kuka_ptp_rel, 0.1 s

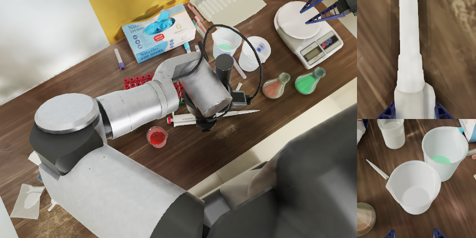R joints -9 -49 -18 -106 -95 96 -154, 321 -256 205, 16 73 -67, 98 -21 0, 33. L joints -68 45 -88 -110 62 62 114, 249 65 17, -7 -16 -98, -93 38 0, 33. Camera 109 235 759, 23 -13 -97, -48 -88 0

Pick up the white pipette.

R: PTP_REL {A1 -0.61, A2 0.45, A3 1.11, A4 -0.41, A5 0.64, A6 -0.39, A7 0.49}
R: GRIP(31.9)
L: PTP_REL {A1 -0.71, A2 0.72, A3 0.59, A4 -1.43, A5 0.83, A6 0.87, A7 -0.41}
L: GRIP(0.0)
